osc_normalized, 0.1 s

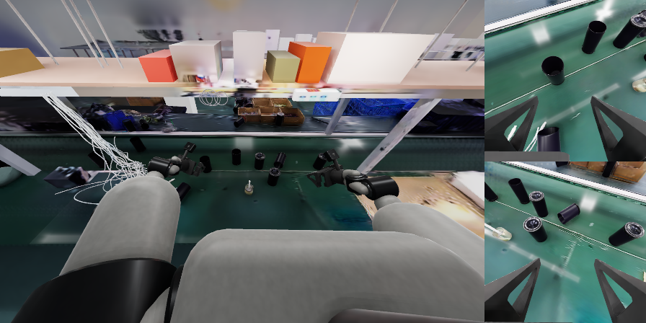R 480 -291 186, 70 32 -64, 42 -91 1, 89. L 552 302 149, 64 -30 -71, -43 -90 0, 89. Base. Camera 63 58 673, 71 0 -71, 1 -100 1

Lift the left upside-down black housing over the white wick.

[0.000, 0.000, 0.000, 0.000, 0.000, 0.000, -0.98, 0.000, 0.000, 0.000, 0.000, 0.000, 0.000, -0.98, 0.030, -0.001, 0.000]
